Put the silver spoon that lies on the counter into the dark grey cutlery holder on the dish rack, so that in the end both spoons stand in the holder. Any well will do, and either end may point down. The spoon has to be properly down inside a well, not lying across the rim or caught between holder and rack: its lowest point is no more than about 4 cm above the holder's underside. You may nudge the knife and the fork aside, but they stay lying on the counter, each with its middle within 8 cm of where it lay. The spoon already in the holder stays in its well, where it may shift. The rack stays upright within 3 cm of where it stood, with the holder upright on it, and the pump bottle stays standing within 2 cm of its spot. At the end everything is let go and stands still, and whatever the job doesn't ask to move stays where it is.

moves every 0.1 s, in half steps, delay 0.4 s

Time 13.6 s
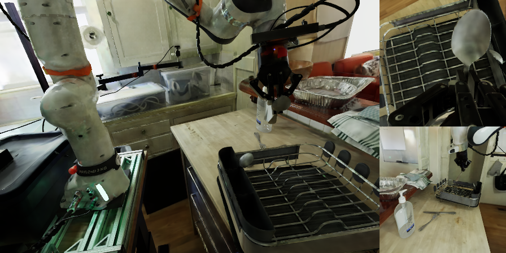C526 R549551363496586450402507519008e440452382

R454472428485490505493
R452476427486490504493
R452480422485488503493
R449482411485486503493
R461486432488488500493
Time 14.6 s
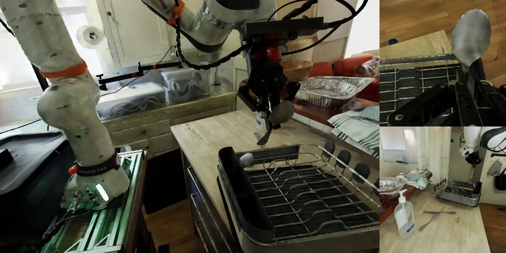C526 R535547336496577437400498504008e428449376

R467508442492492498493
R468510440492492498493
R470510444495492497493
R476504457495494497493
R480498466496494495493
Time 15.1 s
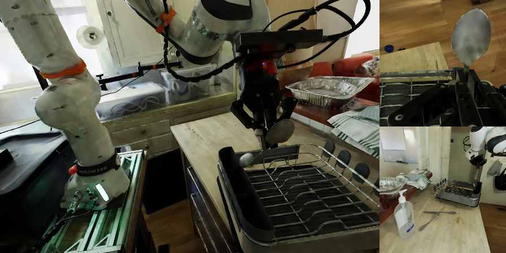C526 R529551324497574433400495499008e424448374

R484496472496494495493
R485494473496496495493
R487494474496496495493
R489494475496496495493
R488494477496496495493
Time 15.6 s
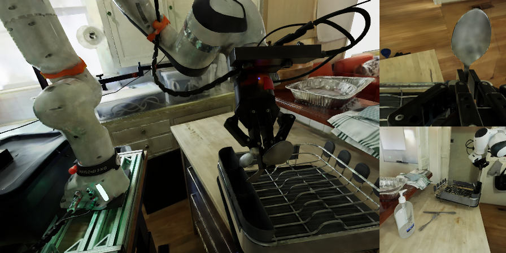C526 R525555316497573431400493497008e423448373

R488494477496496495493
R489492480498496496493
R493490484
R495486488
R496484491497498494493
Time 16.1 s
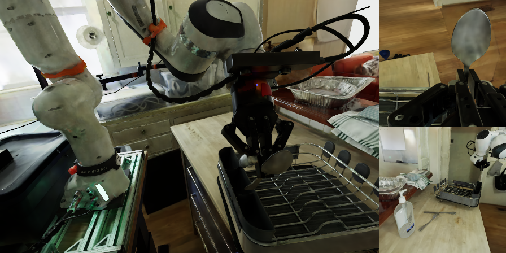C526 R523556312498572430400493495008e423448372

R498484492497498494493
R498484492497498494493
R496488495
R495492497
R496496500
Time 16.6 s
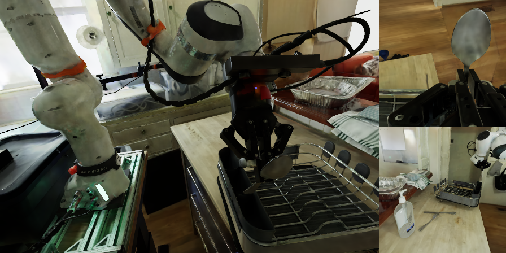C526 R522557310498572430400492494008e422448372

hold
hold
hold
R503502499
R503502499
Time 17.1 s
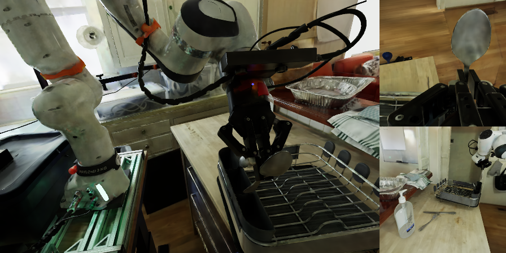C526 R521555309501571430400495493008e419448371

R503502499
R503502499
R503502499
R503502499
R503502499
R503502499
R503502499
R503502499
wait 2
R504500500
R504498500
R503498499
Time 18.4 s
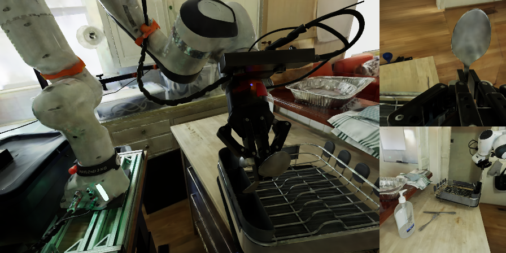C526 R521555310501571430400495494008e419448371

R503496499
R502526504
R501556510
R500582516
R494600519
R491596520
R490586517
R491570516
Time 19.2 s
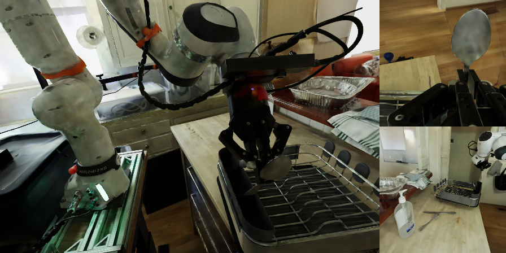C526 R522559310502571429400496494008e422448371

R492556514
R493542512
R493534512
R494528510
R494524510
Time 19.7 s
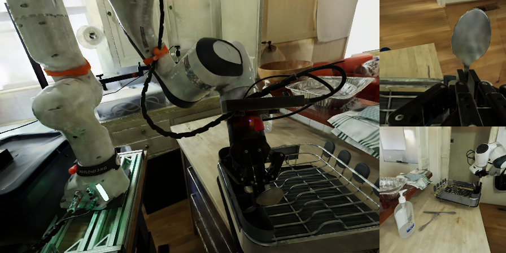C526 R522575313501571429400495494008e433450373

R492522509
R493522508
R493522508
R493518508
R493512508
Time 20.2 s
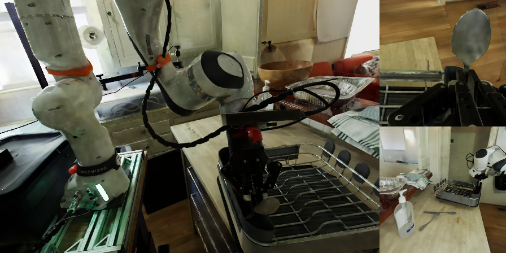C526 R522581314501571429400495494008e438452373

R496506507
R496502507
R497500505
R495500504
R495500504
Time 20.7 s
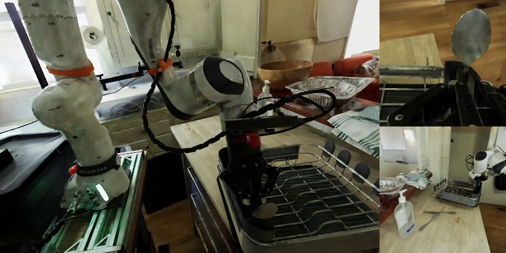C526 R521584315501571429400495494008e441452373

R495500504
R495500501
R495500501
R496498500
hold
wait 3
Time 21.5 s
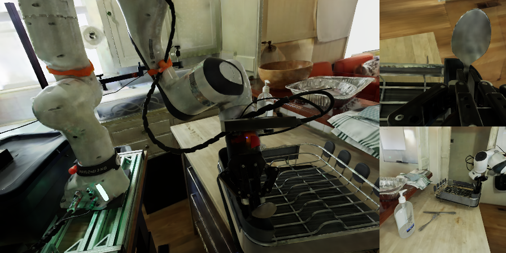C526 R521585315501571429400495494008e441452373

hold
hold
hold
hold
hold
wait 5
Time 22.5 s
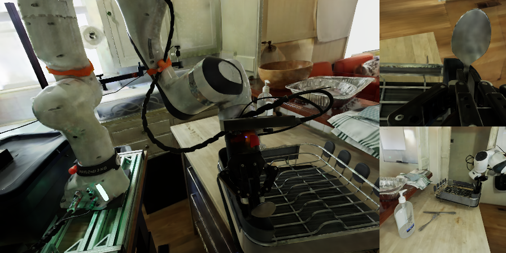C526 R521584315501571429400495494008e440452373

R500500500499500502514
R500500500499500502514
R500500500499500502514
R500500500499500502505
hold
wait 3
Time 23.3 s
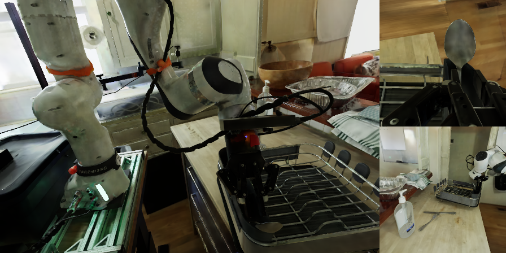C526 R521584315501571429400495494022e440452373

hold
hold
hold
R501486514
R501468526
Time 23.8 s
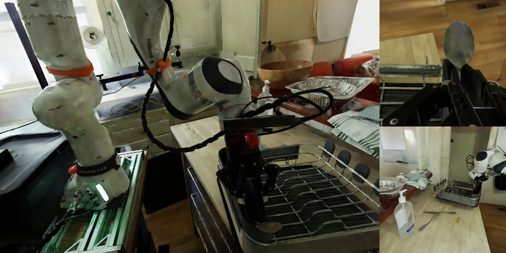C526 R521584315501571429400495494022e440452373

R502442540
R501420547
R499396546504500498512
R496382544504500498512
R491386536504500498517
R489398531504500498507
R490434522504500498506
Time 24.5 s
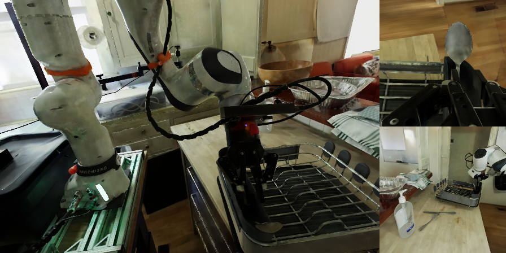C526 R521577320500570428400493494023e435451374

R490464513
R492486507
R493496505
R494498506
R497498505
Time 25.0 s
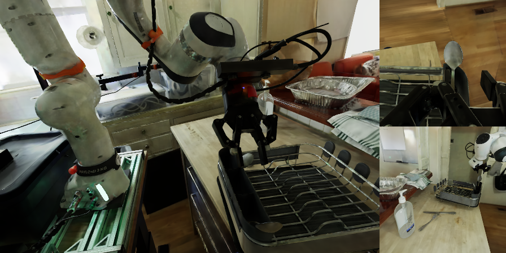C526 R522560325501570428400495494041e422448373

R497496505
R498496503
R499496502
hold
hold
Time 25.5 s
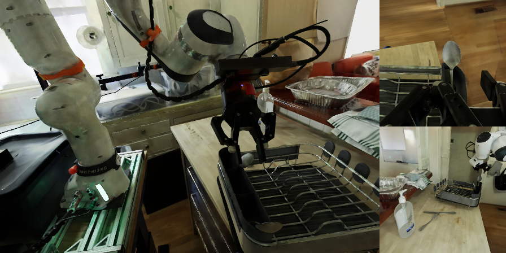C526 R521559325501570429400495494041e420448373

hold
hold
hold
hold
hold
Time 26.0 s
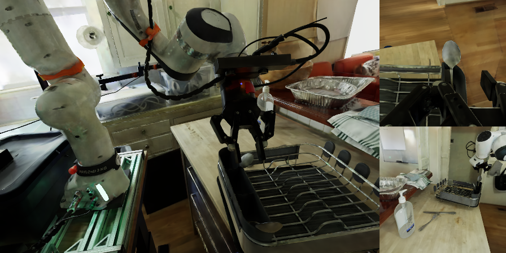C526 R521558326501571429400495494041e419448373

hold
hold
hold
hold
hold
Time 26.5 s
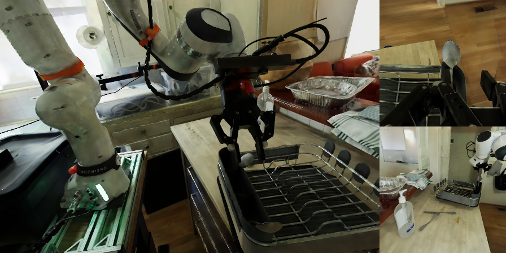C526 R521558326501571429400495494041e419448373

hold
hold
hold
hold
hold
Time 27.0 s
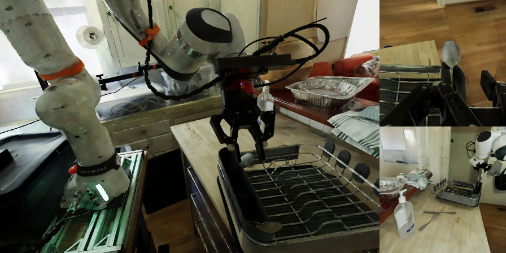C526 R521558326501571429400495494041e419448373

done
